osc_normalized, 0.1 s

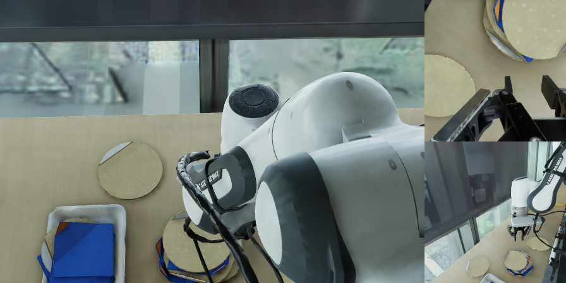R 543 131 103, 0 1 -100, 75 66 1, 40. Camera -10 190 1211, 53 0 -85, -1 -100 0

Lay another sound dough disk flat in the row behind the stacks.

[0.005, 0.072, 0.005, -0.005, -0.003, -0.107, 0.09]
